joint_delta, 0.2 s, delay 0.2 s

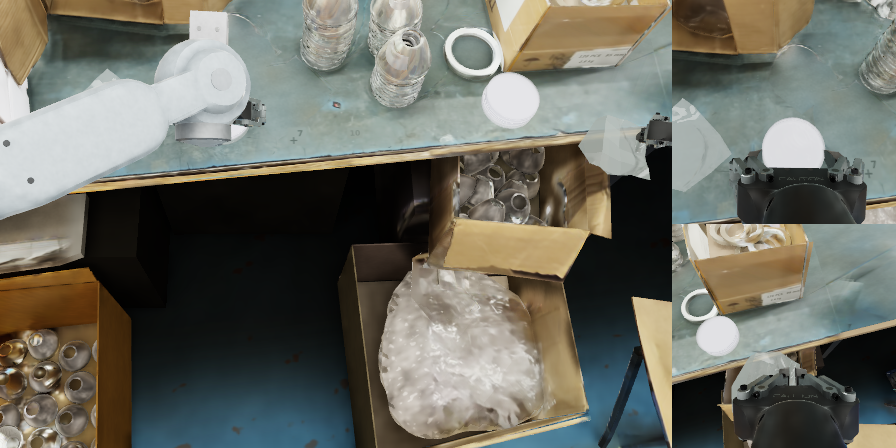R joints -97 -54 16 80 146 -24 -12, 576 -536 106, 44 -8 -89, -16 -99 1, 9. L joints -32 -68 73 -75 -149 26 -62, 650 55 10, 39 0 -92, 0 -100 0, 84. Camera 158 -8 866, 35 -11 -93, -4 -99 10

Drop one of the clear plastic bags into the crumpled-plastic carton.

R540511466609498552539491 L504498501503504498504517
